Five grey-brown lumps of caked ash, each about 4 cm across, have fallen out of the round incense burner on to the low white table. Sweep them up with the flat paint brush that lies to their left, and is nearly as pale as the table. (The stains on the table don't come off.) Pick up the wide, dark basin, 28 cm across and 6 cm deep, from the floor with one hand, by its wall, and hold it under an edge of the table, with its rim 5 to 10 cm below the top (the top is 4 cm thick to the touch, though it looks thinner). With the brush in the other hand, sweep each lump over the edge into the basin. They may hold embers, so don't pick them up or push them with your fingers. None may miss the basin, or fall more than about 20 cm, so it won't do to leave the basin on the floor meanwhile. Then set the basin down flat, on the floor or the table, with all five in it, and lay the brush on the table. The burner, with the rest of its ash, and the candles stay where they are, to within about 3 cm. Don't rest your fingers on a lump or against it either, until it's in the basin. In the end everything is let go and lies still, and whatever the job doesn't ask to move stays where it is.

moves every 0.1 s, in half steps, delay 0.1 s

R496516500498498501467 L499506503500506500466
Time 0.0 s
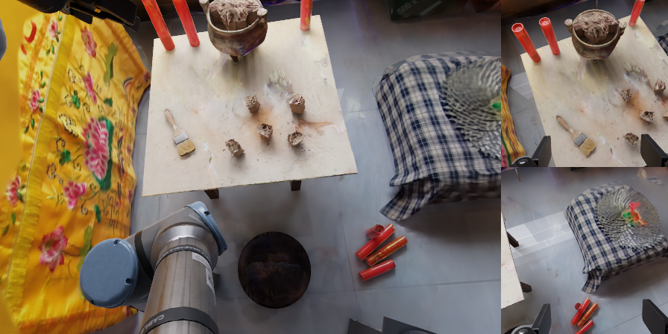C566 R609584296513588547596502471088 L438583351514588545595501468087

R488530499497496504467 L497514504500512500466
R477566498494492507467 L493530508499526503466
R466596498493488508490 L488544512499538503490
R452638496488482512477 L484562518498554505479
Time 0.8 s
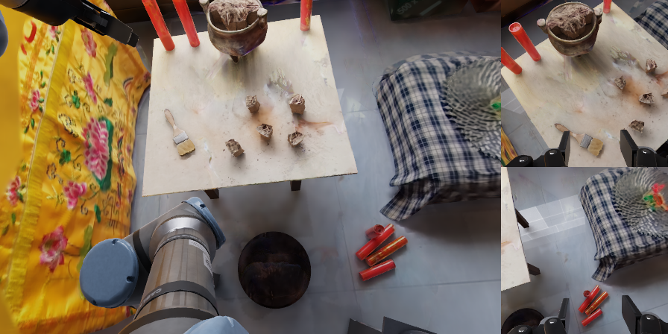C566 R602607295502591541598507480055 L436593354524589538581504441053

R425720491481470520500 L475600527498586505500
R424722489481470520500 L473600528498586505500
R424722489481470520500 L473600526498588505500
R424722489481470520500 L473600526498588505500
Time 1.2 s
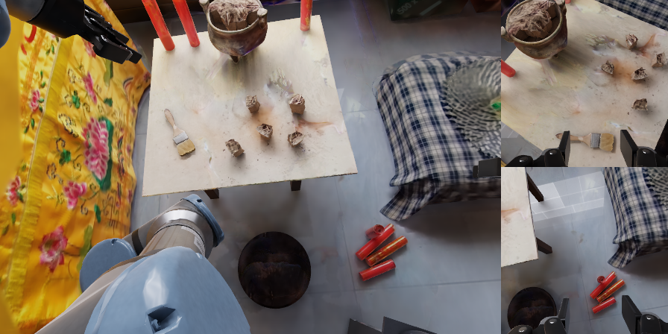C566 R593633295490594533599514491055 L433605357533590527555505416053

R423722487481472520500 L473600526499588507500
R423720487482472522500 L473600526499588507500
R423720487482472522500 L475600527499588507500
R423720487482470522500 L475600527499588507500
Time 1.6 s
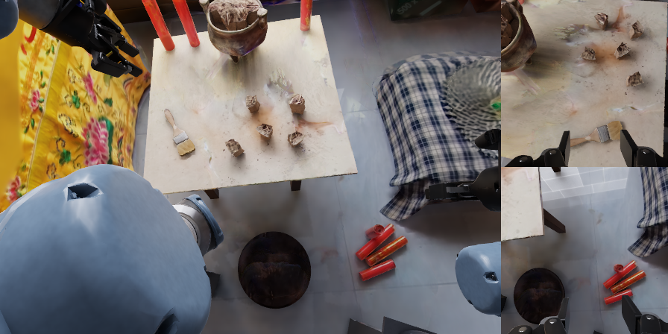C566 R583660294478595524598522502055 L429617360538591513521505402053

R423720486481470520500 L473600528499588507500
R424720485481470520500 L473600528499590507500
R424720485481470520500 L473600528499590507500
R424720485481470520500 L472600529499590507500
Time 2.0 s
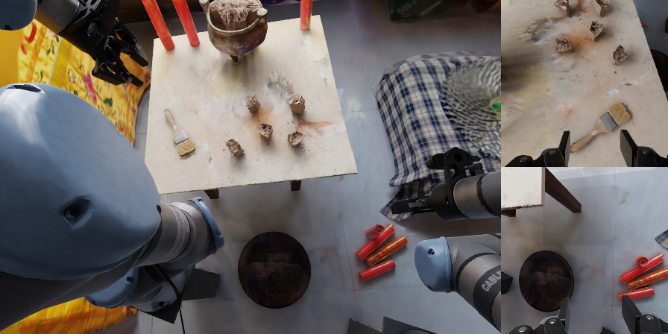C566 R574687293468594513594531512055 L426629364538593499484505401053

R424722485481472520500 L472600529499588507500
R424722485481472520500 L471600527499588507500
R423722486481472520500 L473600526499588507500
R421722482482472522500 L474600525499588507500
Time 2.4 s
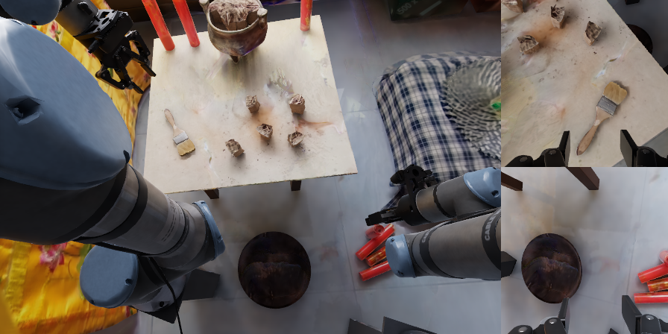C566 R565713292459591500589540520055 L423641367532594485449504414053

R418722481482472522500 L476602524499588507500
R414720476482470522500 L478614524498578505500
R410718474481470520500 L479626521498570505500
R407716471485476516500 L482636517499548503500
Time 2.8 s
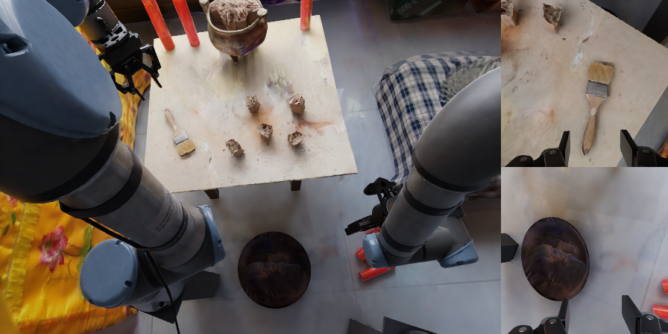C566 R555740290452587488583550527055 L420653370522594475422501437053

R403714468490484511500 L488642512499532503500
R399710464494490507500 L493620508498518501500
R397706460497494504500 L495598504498508501500
R403684459 L498566501
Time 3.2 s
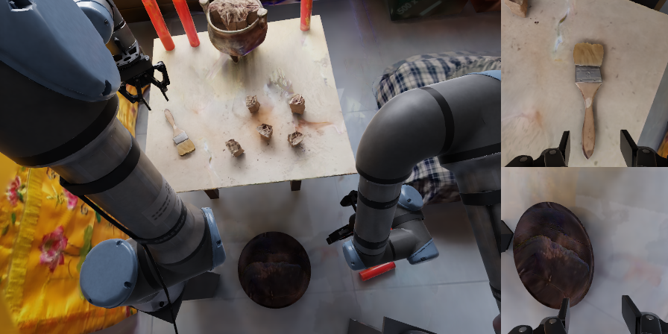C566 R544765287449583480578555531055 L418669372516594472413500451053

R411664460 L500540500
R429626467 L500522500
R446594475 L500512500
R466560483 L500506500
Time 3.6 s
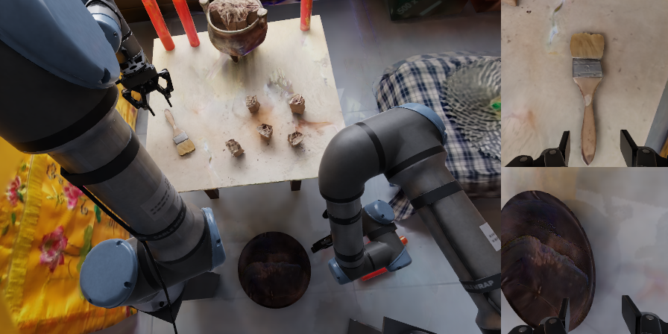C566 R533785283448583479577556531055 L418675372516594471413500451053

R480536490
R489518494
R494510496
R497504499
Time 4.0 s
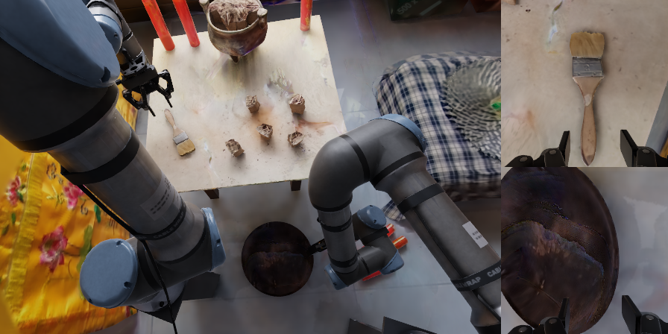C566 R530791282448583479577556531055 L418676372516594471413500452053

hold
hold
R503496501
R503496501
